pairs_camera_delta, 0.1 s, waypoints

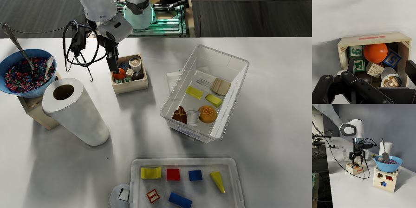R -146 -148 736, 2 48 88, -12 -87 48, 82. Camera 670, -1 -48 -88

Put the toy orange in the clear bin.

position x=+0 y=+6 z=+13 rotation rx=-0.5 ry=+0.1 rz=+0.3 grip=-9
